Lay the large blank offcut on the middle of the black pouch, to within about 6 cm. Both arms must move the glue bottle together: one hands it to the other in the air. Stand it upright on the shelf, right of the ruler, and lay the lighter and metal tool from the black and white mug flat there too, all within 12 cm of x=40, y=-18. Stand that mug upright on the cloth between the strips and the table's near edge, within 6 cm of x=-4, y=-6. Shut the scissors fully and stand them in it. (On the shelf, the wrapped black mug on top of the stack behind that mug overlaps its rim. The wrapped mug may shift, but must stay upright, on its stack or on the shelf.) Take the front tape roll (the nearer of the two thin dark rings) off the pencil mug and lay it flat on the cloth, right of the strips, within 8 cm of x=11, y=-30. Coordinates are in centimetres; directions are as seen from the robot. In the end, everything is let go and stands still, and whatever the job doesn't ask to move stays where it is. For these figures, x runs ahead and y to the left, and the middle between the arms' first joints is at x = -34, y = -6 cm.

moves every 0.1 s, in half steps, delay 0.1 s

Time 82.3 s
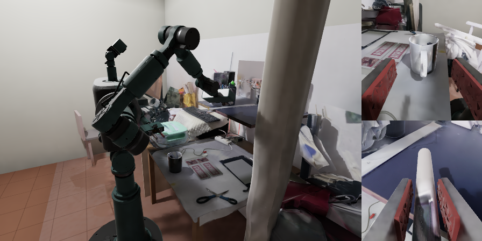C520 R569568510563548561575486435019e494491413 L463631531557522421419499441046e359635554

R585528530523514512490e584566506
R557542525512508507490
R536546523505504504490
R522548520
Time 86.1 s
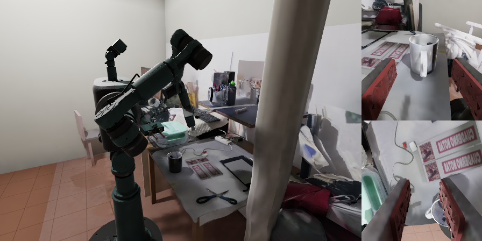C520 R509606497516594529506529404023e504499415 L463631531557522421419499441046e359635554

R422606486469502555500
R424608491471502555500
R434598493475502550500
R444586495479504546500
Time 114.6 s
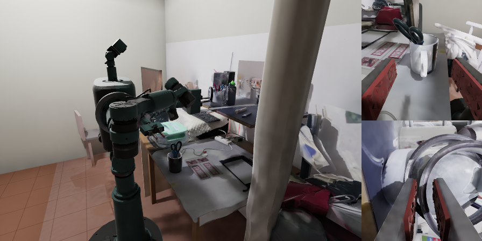C520 R542571550586500550501400500007e490535450 L463631531557522421419499441046e359635554

R500500500500500500494
R500500500500500500494
R500500500500500500494
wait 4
R500496500
R500490500
R496480500
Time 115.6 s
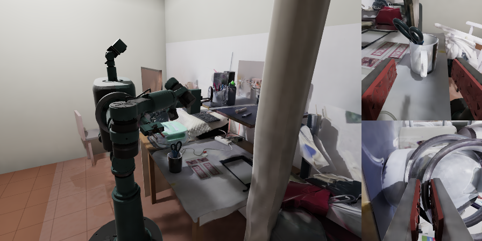C520 R542570550586500551500400500007e490534450 L463631531557522421419499441046e359635554

R492472499
R467482497
R442494494
R446508474507502514494
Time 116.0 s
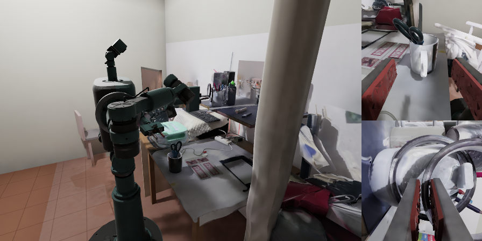C520 R536567548587500550500400500007e490530448 L463631531557522421419499441046e359635554

R459520453515504528495
R481538423524508546494
R503550398532512560495
R509556392531514562494e580460431
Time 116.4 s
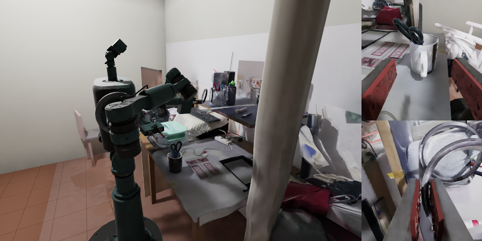C520 R530575533585521548533407482007e497524442 L463631531557522421419499441046e359635554

R508562395529514561494e580472424
R509570402524516553494
R509576409519518549494
R508588415514520545495
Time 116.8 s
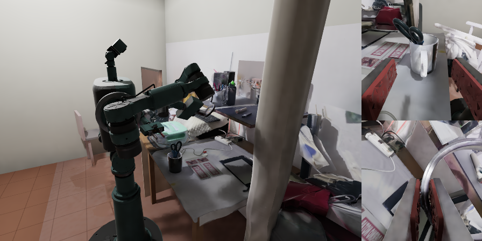C520 R531590511577547544563434460007e513522428 L463631531557522421419499441046e359635554

R511594420512522539494
R510600422508524538495
R510602422507524537495
R509602424507524537495e543540446
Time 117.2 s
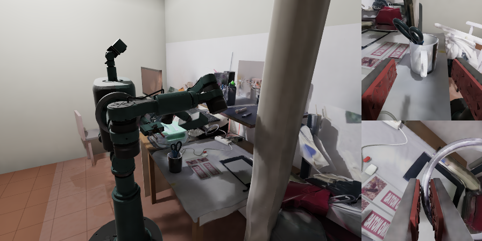C520 R533611495567565536571459443007e525531416 L463631531557522421419499441046e359635554

R509600424507524537495e541540441
R509598424507524537495
R507602423507522537495
R511600429506522533495
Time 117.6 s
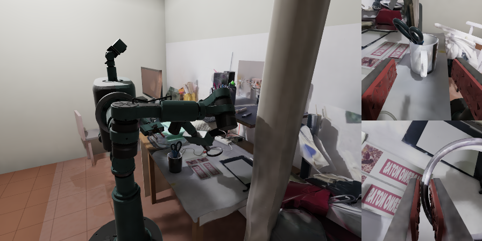C520 R535633479551581529568483429007e534542403 L463631531557522421419499441046e359635554

R514598434505522530495
R514594445504520523495
R518592455504518517495
R517586464503514514495
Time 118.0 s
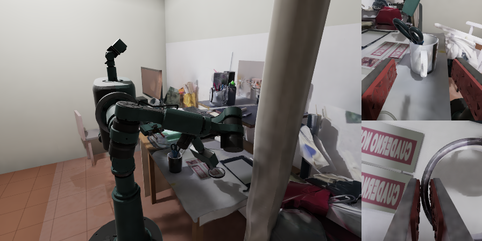C520 R538653467540588526559498419007e539554391 L463631531557522421419499441046e359635554

R515580469502514512495e500540483
R509552484500508504495e499524497
R501524496
R500510500
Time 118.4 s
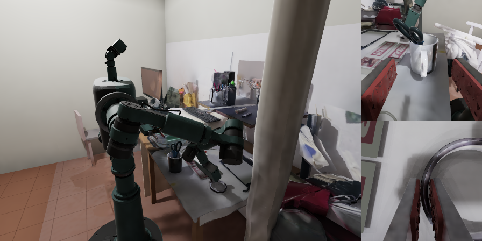C520 R541665462537590523554500416007e539561389 L463631531557522421419499441046e359635554

R498506499
hold
hold
hold
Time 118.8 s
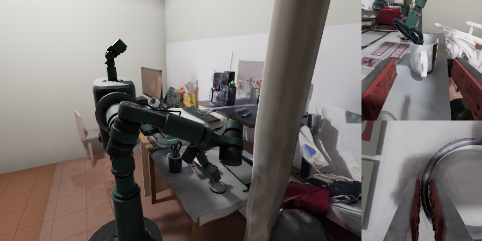C520 R541666462537590523553500415007e539562389 L463631531557522421419499441046e359635554

hold
R500500500500500500519
R502500501500500500519
R500500500500500500509
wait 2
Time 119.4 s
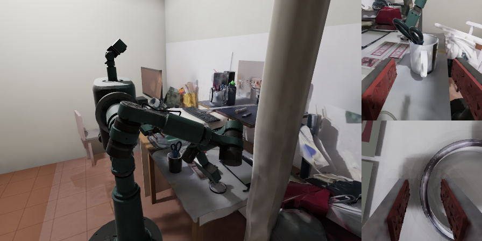C520 R541666462538590523553500415025e539561388 L463631531557522421419499441046e359635554

hold
R496488499
R495478496
R490452492
R483428489
R481406488
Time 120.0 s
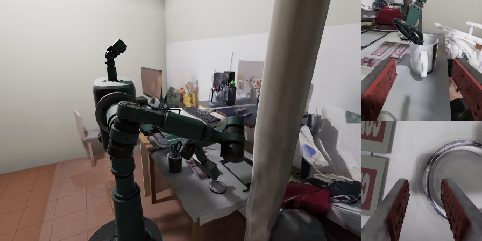C520 R538656461537590523554500416025e539554387 L463631531557522421419499441046e359635554

R479392487
R485400490
R487414490
R490442494
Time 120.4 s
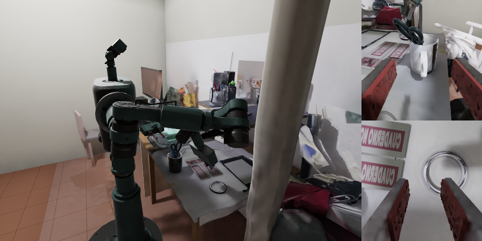C520 R534635458537590523553500415025e539541383 L463631531557522421419499441046e359635554

R495464496e494464493
R499484497e494478498
hold
hold
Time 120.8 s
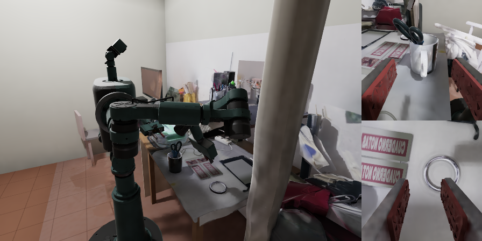C520 R533630458538589524553500415025e538535382 L463631531557522421419499441046e359635554

hold
hold
hold
hold
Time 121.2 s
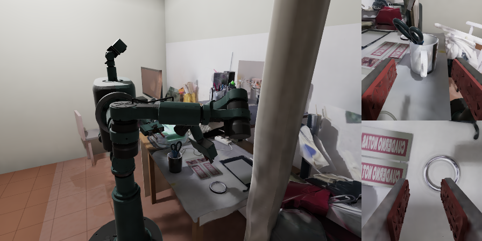C520 R533630458538589524553500415025e538535382 L463631531557522421419499441046e359635554

hold
hold
hold
hold
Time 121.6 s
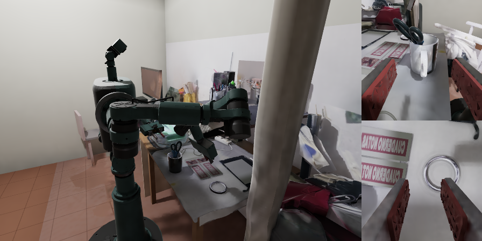C520 R533630458538589524553500415025e538535382 L463631531557522421419499441046e359635554

hold
hold
hold
hold
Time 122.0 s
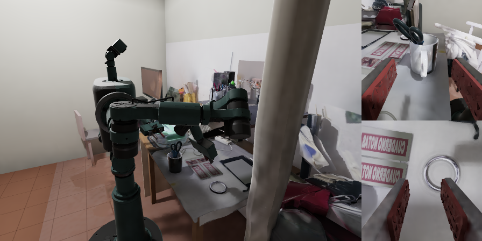C520 R533630458538589524553500415025e538535382 L463631531557522421419499441046e359635554

done
